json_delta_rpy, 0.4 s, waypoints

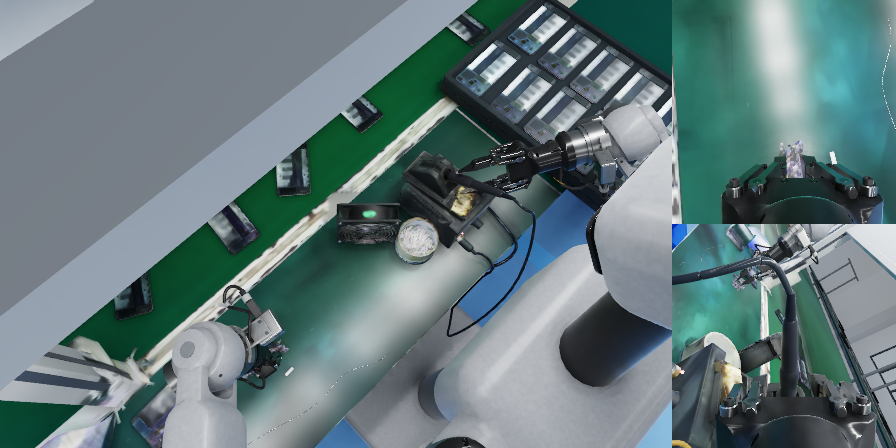R 283 -200 167, 52 81 -28, 54 -6 84, 45. L 321 256 11, -4 -26 -97, -99 16 0, 15. Camera 150 261 1012, 26 -25 -93, -69 -72 0

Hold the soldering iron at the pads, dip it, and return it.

{"right": {"position": {"x": -0.1, "y": 1.2, "z": 0.7}, "rotation": {"roll": 0.2, "pitch": 0.0, "yaw": -0.4}, "grip": 0.00}, "left": {"position": {"x": -1.2, "y": 0.4, "z": -5.0}, "rotation": {"roll": 0.0, "pitch": 0.0, "yaw": -0.1}, "grip": 0.00}}
